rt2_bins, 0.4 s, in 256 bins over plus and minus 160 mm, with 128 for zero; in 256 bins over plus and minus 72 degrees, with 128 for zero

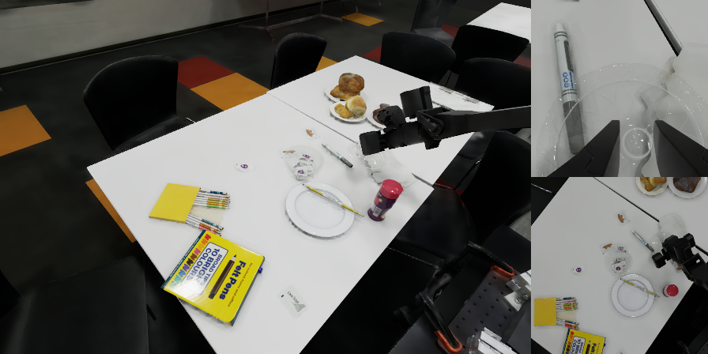R 557 -153 100, 66 -18 -73, -26 -96 0, 14. Camera 248 531 592, 54 -46 -71, -60 -80 7

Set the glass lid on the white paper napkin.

0 110 86 119 129 136 118 255
